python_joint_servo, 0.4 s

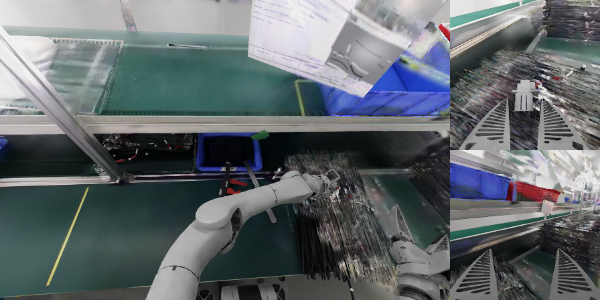R joints -129 0 9 -159 14 4 -41, 254 -499 293, 70 -70 -14, -71 -70 0, 119. L joints -4 -7 80 -69 -55 39 5, 472 -396 91, 28 -71 -65, -93 -36 -1, 61. Camera 160 149 830, 58 -8 -81, -6 -100 6
right.servo_j([-2.248, 0.005, 0.151, -2.768, 0.245, 0.068, -0.713])
right.gripper.move(0.119)
left.servo_j([-0.067, -0.115, 1.403, -1.199, -0.955, 0.679, 0.094])
left.gripper.move(0.061)

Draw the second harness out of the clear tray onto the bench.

left.servo_j([-0.047, -0.037, 1.337, -1.367, -0.965, 0.783, 0.141])
left.gripper.move(0.062)
